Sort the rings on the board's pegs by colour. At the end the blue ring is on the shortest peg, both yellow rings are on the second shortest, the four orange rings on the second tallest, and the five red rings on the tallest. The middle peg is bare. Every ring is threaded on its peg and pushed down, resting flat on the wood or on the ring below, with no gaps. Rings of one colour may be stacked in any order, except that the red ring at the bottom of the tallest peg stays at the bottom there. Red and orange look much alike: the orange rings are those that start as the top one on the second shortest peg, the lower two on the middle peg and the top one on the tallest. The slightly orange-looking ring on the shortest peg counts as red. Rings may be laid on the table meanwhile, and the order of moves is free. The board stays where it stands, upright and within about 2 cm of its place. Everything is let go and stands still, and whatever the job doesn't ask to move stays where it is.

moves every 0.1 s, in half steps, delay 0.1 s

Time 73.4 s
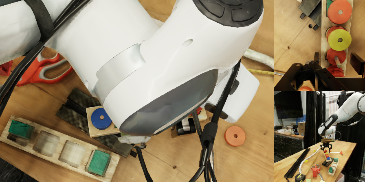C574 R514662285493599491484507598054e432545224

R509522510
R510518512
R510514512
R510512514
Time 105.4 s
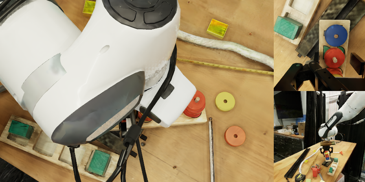C574 R495663284492599490490509599054e424538218

hold
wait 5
R500500500500500500469
R498498498500500500469
R498498498500500500471
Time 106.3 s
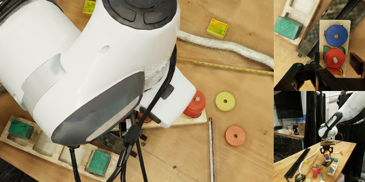C574 R495663284492599490490509599048e424538218

R498498498500500500480
R498500498500500500487
R498500498500500500487
R498500498500500500487
R498500498
R498496498498500502490
R496490497
R498482500
R498474500
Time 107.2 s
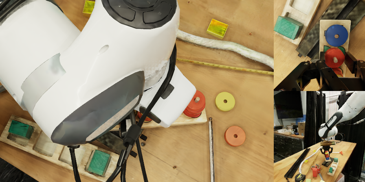C574 R495663284492599490489509599036e424538218

R500462500
R500454502
R501450504
R501450506
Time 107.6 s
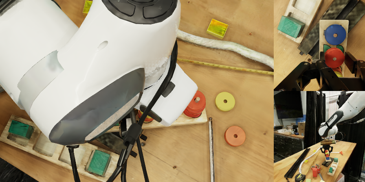C574 R495659284493599490489509599036e423537217

R501452506
R501452506
R501454506
R501452508
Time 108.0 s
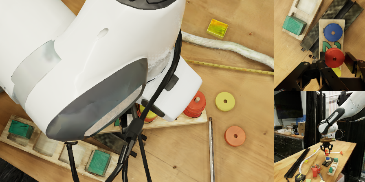C574 R495654284493599490489509599036e422536215

R513450510
R526446512
R552452515
R574458518500502500490
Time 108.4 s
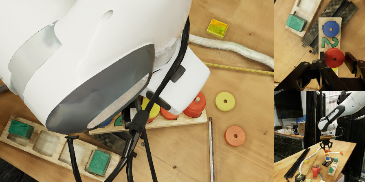C574 R497648285493599490489509599036e422536214

R572474518
R582492518
R590504519497496506490
R597508524497496506490
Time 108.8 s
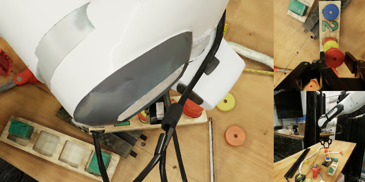C574 R507642286495599491491509599036e425538216

R575510525499496508490
R566520527501498508490
R557526526501498508490
R553528525501496508490
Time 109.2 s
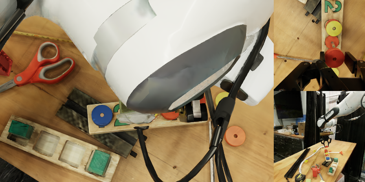C574 R518643286495599489491511599036e430543222

R547528522503496509490
R541524521503496507490
R529518519503498507490
R517518519503498507490
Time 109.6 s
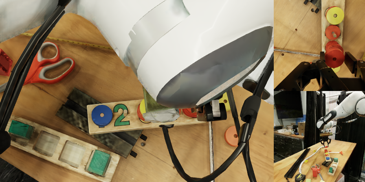C574 R525647287495599488491511599036e434547225

R507518517505498509490
R504522515505496509490
R502522514505496509490
R502524514505498507490
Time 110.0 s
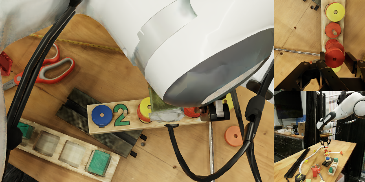C574 R526649287495599488491512599036e436548227

R502522514505498507490
R504518515505498505490
R503514517505498505490
R505510517507498505490
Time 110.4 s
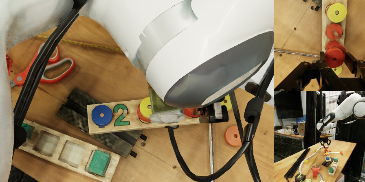C574 R525651287494599487491512599036e436549227

R505508517507498505490
R505508517507498505490
R505508517507498505490
R506508515506498503490
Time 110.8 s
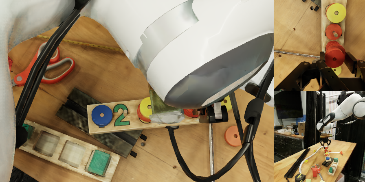C574 R525651287493599488491511599036e436549227

R506506513
R503504509
R501500506
hold
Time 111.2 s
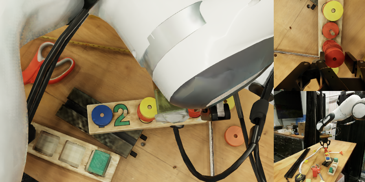C574 R526653289492599490490509599036e438550228

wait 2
R497500495
R497500495
R497500495
R496500497
R496500497
R496500497
R496502497500498502490
R497504495
R497504495
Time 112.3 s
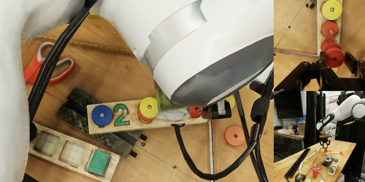C574 R526652289493599490489509599036e438551228

R496504497
R496504497
R498502500
R498502500
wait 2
R498506498
R498512498
R498512498
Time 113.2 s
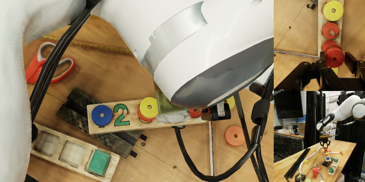C574 R526653288492599490489509599036e438551228

R500508500
R502504502
hold
hold
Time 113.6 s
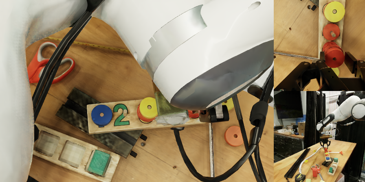C574 R526654288491599490489509599036e438551228

hold
hold
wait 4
R500502500
R498504502
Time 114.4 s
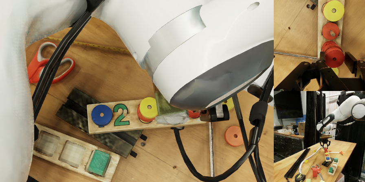C574 R526654288492599490489509599036e438551228

R498504502
R498506502
R498504502
hold
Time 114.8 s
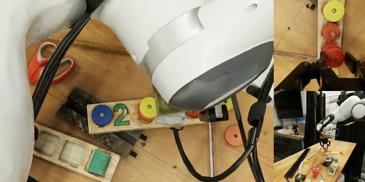C574 R526655289492599490488509599036e438551228

hold
hold
hold
R500500502500502500518
R500500502500502500518
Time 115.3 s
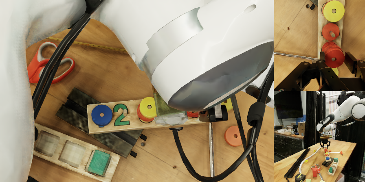C574 R526655289492599490488509599036e438551228

R500500500498500500518
R500500500498500500511
R502492500
R502486500
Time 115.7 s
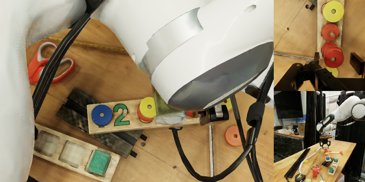C574 R525655289492599490489509599054e438551228

R512472502500500498500
R519458505503498496500
R546464505507496495500
R566474503510492491500
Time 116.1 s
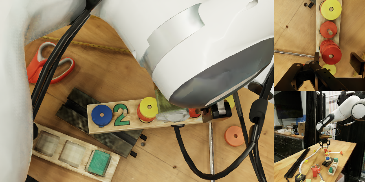C574 R527653290493599492488508599054e438551228

R561484498509492493500
R557508499509492495500
R550524502507492495500
R545530507507492495500
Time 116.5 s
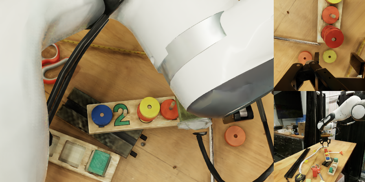C574 R534651289497600496486503599054e440552227

R539530508505494497500
R535524510505494497500
R529514509504494499500
R523512508504496499500
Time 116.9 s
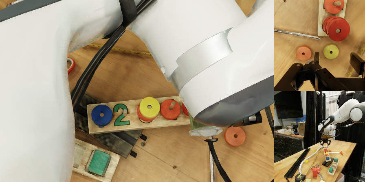C574 R539656290499600498484502599054e442554228

R517512507
R515514505
R513516504
R513514504
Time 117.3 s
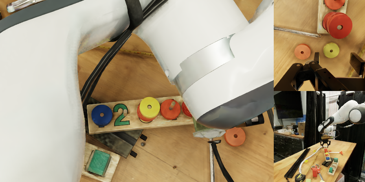C574 R540658290499600499484501599054e444556229

R512508504
R512502504
R512498504
R509496506
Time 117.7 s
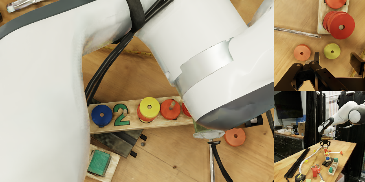C574 R540660290499600499484501599054e444557229

R510496504
R508498503
R506500501
hold
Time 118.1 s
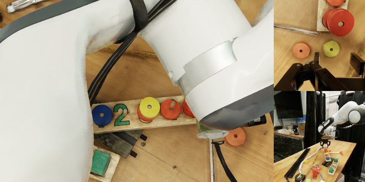C574 R541660290500600500483500599054e445557229

hold
hold
hold
R496498499
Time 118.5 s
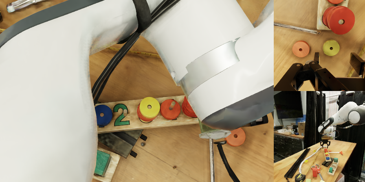C574 R542660291500600500483500599054e445557229

R496498497
R496498497
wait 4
R500508500
R500518500
R500530500
R500538500
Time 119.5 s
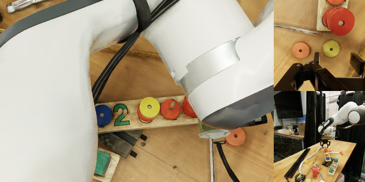C574 R542660291499600500483500599054e445558230

R502536502
R504532503
R505528505
R505526505
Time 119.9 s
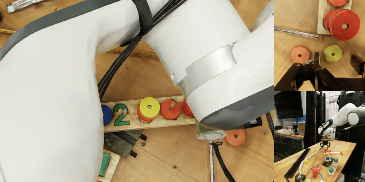C574 R541665290498600499483501599054e446559231

R505526505
R506526503
R506522503
R506518503
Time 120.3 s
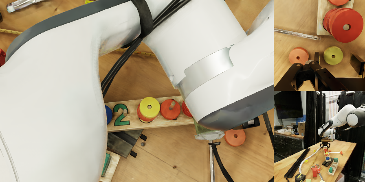C574 R541668291498600498483501599054e446560231

R506516503
R506512503
R506510503
R506508501
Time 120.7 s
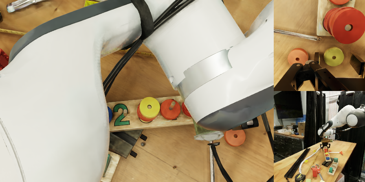C574 R541669291498600498483501599054e447561232

R506508503
R502508500
R500506500
R498504498
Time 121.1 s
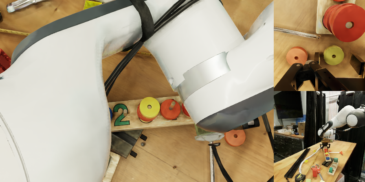C574 R542670291499600499483500599054e447561232

R498500498
hold
R498496500
R498496500
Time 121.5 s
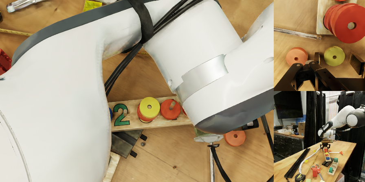C574 R542670291499600500483500599054e447561232

R498496500
R498496500
R498496500
R498496500
R498498500500498500469
R500500500500498500469
R500500500500500500471
R500502500500500500480
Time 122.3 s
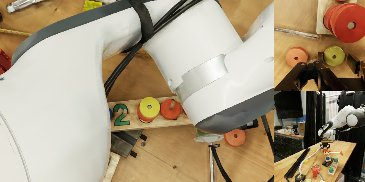C574 R542670291499600500482500598039e447561232

R500502500500500500487
R500502500500500500487
R500502500500500500487
hold
R500492500
R500482498
R498458500
R496436497
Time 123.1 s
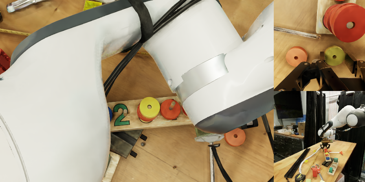C574 R542669291500600500482500598036e447560231

R483408495
R469386491495502503490
R440376484491502505490
R416374480487504504490
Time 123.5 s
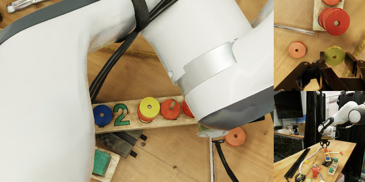C574 R540657292499600503482497598036e444556228

R403398476485506504490
R397424473485508504490
R398446469485510504490
R426470470486510502490
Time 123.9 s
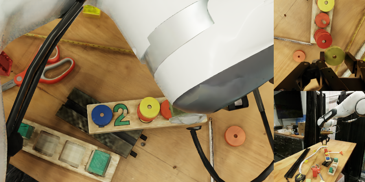C574 R530642293497600501481499598036e437547224

R426482468486510502490
R422490467486510502490
R410492467486510502490
R428490470488508500490
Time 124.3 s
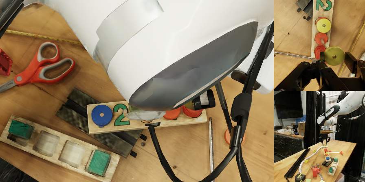C574 R516639291494600497483502599036e430541219

R428504470488508500490
R428518468488508500490
R422532467488510500490
R443526474490508498490
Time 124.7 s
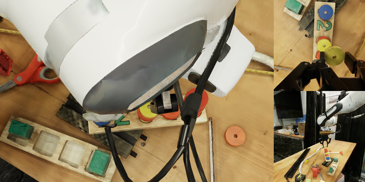C574 R504640289491599494484505599036e425538216

R461538477493508495490
R479544480495508495490
R487548482495506493490
R490546484495506495490
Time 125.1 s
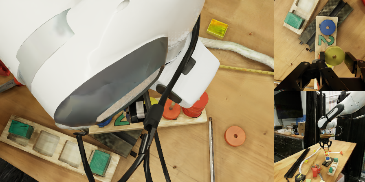C574 R497646287490599492486506599036e423536214

R492538489495506495490
R497528493495506495490
R503522496495506493490
R506520499495506493490
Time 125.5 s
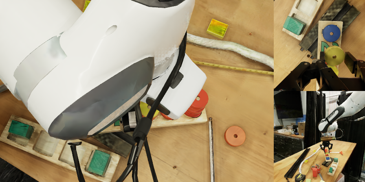C574 R495652285490599492486507599036e423536214

R508520499495506495490
R509522497495506495490
R510524500495506495490
R510524500497506495490
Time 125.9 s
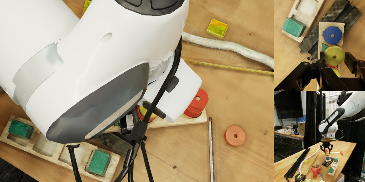C574 R494654284490599491486507599036e423536215

R512518502497506495490
R512512502497506495490
R512506504497506495490
R512504504497506495490
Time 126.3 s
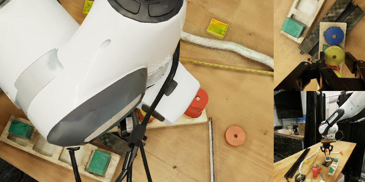C574 R494657284490599491486507599036e423537215

R510504504497506495490
R510504504497506495490
R510504504496504497490
R510504502
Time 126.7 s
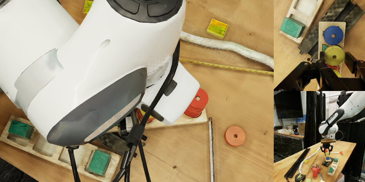C574 R494657284491599492487507599036e423537215

R510502502
R510500502
R508498501
R504498499
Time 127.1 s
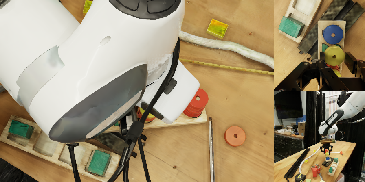C574 R495658285492599490488508599036e423537216

R502498498
hold
hold
R496498497
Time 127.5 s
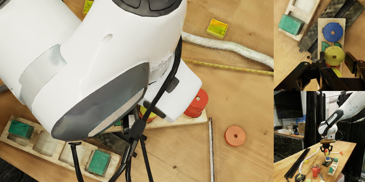C574 R496658285492599490488509599036e423537217

R496498497
R496498497
R496498497
hold
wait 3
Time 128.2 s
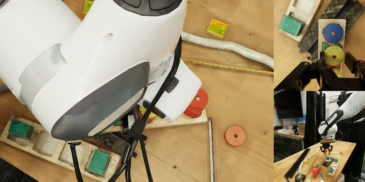C574 R495658284492599490488509599036e423537217

R502502498
R504504499
R504504499
R504504499
R504504501
R504504501
R502504500
R502504500
R504502501
R504502503
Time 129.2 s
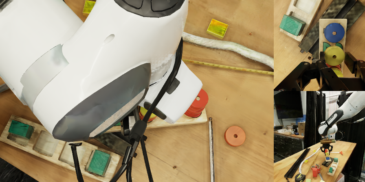C574 R496658284492599490489509599036e424538217

hold
hold
hold
hold
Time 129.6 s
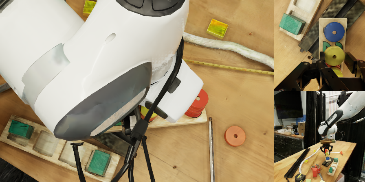C574 R496658284492599490488509599036e424538217

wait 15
R500506498
R498512498
R498512498
R498508498
R498504498
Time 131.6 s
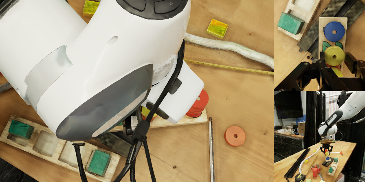C574 R496659284492599490488509599036e424538218

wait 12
R498502498
R499506494
R497510493
R497514491
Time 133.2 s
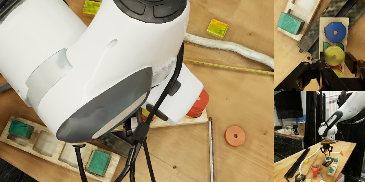C574 R496660284492599490488509599036e424538218

R499514494
R499512496
R498512498
R500510498
